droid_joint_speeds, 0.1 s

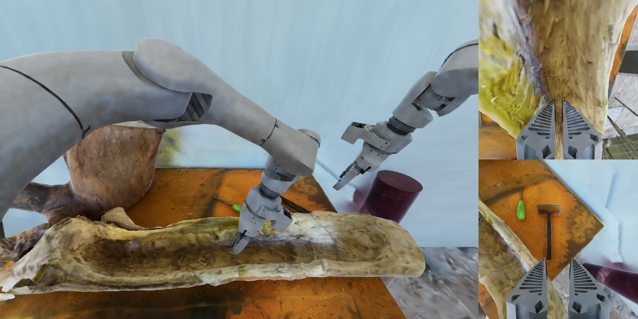R joints 83 -69 -156 -110 69 -53 31, 380 -343 206, 31 17 -94, 74 -66 12, 60. L joints -36 -10 120 -90 -68 78 -43, 225 33 57, -5 38 -92, -99 10 9, 17. Base. Camera -117 24 581, 87 -1 -50, -1 -100 1

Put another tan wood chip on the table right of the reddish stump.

[0.00, 0.00, 0.00, 0.00, 0.00, 0.00, 0.00, 0.50, -0.11, -0.28, 0.40, 0.40, -0.69, -0.21, 0.05, 0.86, 0.000, 0.000, 0.00]
